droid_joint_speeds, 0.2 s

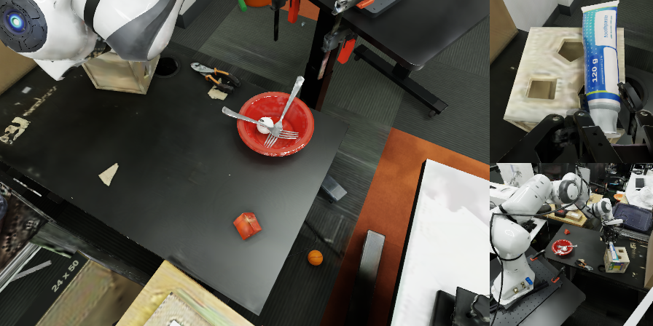R joints 9 69 -22 -68 -19 107 -39, 612 -206 167, -43 -59 -69, -73 67 -12, 34. Camera 766 409 653, -30 -35 -89, -76 66 0

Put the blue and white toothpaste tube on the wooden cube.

[0.01, 0.00, 0.00, 0.00, 0.00, 0.00, 0.00, 1.00]
